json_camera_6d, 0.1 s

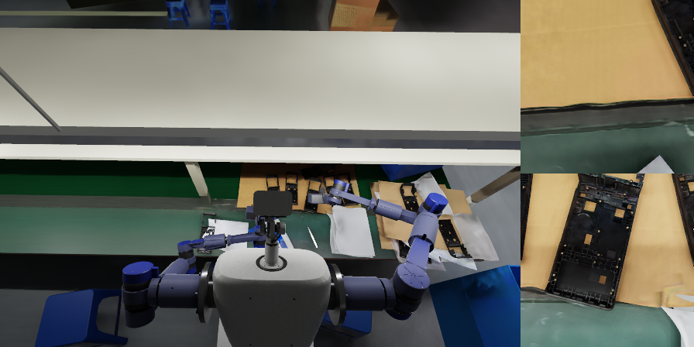R 324 134 1388, 0 6 100, 100 2 0, 81. L -2 191 1431, -1 -21 98, 99 12 3, 82. Camera 1398, 0 -52 -85
{"right": {"position": [0.324, 0.134, 1.388], "rotation": [0.021, -0.998, 0.060, 1.000, 0.021, -0.005], "gripper": 0.081}, "left": {"position": [-0.002, 0.191, 1.431], "rotation": [0.128, -0.970, -0.207, 0.992, 0.124, 0.033], "gripper": 0.082}}

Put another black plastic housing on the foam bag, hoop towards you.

{"right": {"position": [0.324, 0.134, 1.388], "rotation": [0.020, -0.998, 0.060, 1.000, 0.020, -0.004], "gripper": 0.082}, "left": {"position": [0.038, 0.175, 1.452], "rotation": [0.063, -0.984, -0.165, 0.998, 0.058, 0.035], "gripper": 0.082}}
